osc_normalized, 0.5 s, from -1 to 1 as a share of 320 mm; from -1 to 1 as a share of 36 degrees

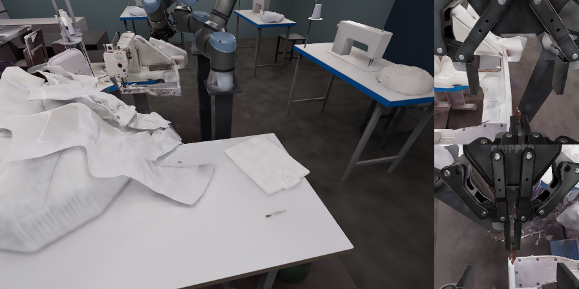R 244 17 323, -11 41 -91, 99 -6 -15, 87. L 243 54 310, -14 -74 -66, -99 6 14, 8. Camera 251 1348 616, -17 -77 -62, -98 21 0

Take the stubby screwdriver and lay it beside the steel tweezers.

[0.000, -0.007, 0.008, 0.000, 0.000, 0.000, -0.99, 0.000, 0.000, 0.000, 0.000, 0.000, 0.000, 1.00]
